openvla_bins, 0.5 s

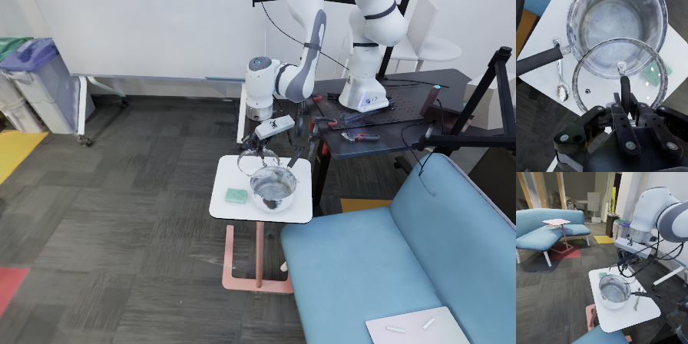R 2 -75 1048, -1 71 71, -83 39 -40, 13. Camera 873, 0 -70 -71

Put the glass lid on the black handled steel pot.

140 143 115 128 127 129 0
